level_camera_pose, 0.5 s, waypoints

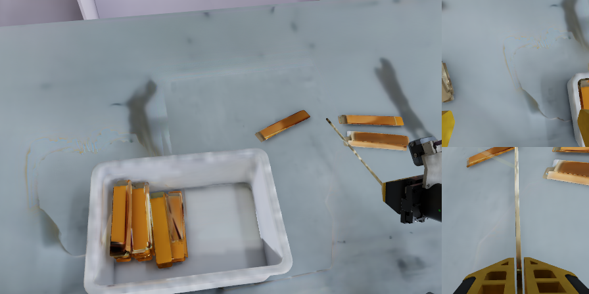R 307 624 378, -44 61 66, 90 26 36, 3. L -357 398 381, 0 88 47, 100 0 0, 93. Camera 703, 1 80 60, 100 -1 0
R577656344456561566590526536003 L411600345500588547600500500093

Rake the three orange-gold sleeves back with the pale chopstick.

R574667343460556572586496551000
